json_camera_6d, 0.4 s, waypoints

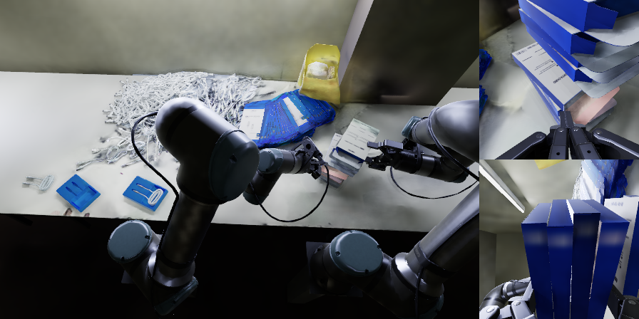R 439 -30 950, -95 -25 17, 1 54 84, 78. L 298 17 1009, 72 4 69, 43 76 -49, 1. Camera 939, -1 -54 -84
{"right": {"position": [0.439, -0.030, 0.950], "rotation": [0.299, -0.804, 0.514, 0.008, 0.541, 0.841], "gripper": 0.078}, "left": {"position": [0.298, 0.017, 1.009], "rotation": [0.548, -0.650, -0.527, 0.429, 0.759, -0.490], "gripper": 0.001}}

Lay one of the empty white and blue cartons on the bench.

{"right": {"position": [0.439, -0.030, 0.950], "rotation": [0.298, -0.804, 0.515, 0.006, 0.541, 0.841], "gripper": 0.038}, "left": {"position": [0.259, 0.027, 0.992], "rotation": [0.549, -0.650, -0.526, 0.428, 0.759, -0.491], "gripper": 0.000}}
